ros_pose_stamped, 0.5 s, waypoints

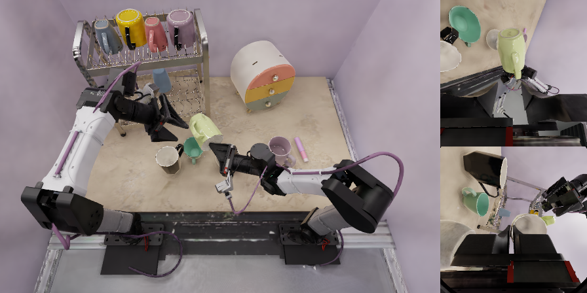R 260 33 177, 29 94 -16, -15 21 97, 6. L 261 132 284, 21 -72 -66, 26 -61 75, 57. Camera -114 10 858, 49 -1 -87, 0 -100 1
right_pose: {position: {x: 0.2598, y: 0.0331, z: 0.1774}, orientation: {x: 0.035, y: 0.761, z: 0.628, w: 0.159}}
right_gripper: {position: 0.0062}
left_pose: {position: {x: 0.2610, y: 0.1321, z: 0.2837}, orientation: {x: 0.897, y: 0.163, z: 0.045, w: 0.409}}
left_gripper: {position: 0.0566}

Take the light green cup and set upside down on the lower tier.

right_pose: {position: {x: 0.2546, y: 0.0329, z: 0.1763}, orientation: {x: 0.023, y: 0.760, z: 0.631, w: 0.155}}
right_gripper: {position: 0.0000}
left_pose: {position: {x: 0.2576, y: 0.1301, z: 0.2857}, orientation: {x: 0.892, y: 0.168, z: 0.031, w: 0.418}}
left_gripper: {position: 0.0556}
